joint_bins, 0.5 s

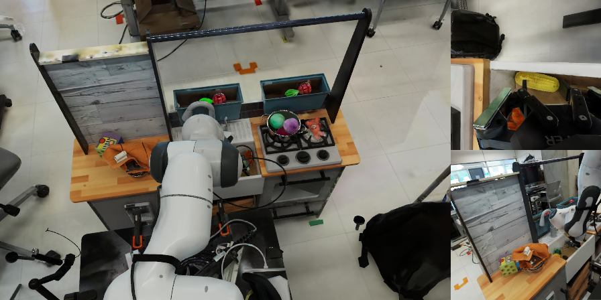R joints -10 82 -2 -71 -46 133 25, 568 -223 -65, -25 -51 -82, -10 86 -51, 60. Camera -139 -80 1271, 53 -6 -84, -12 -99 0

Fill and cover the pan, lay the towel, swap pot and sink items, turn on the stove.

128 119 127 120 129 128 129 173
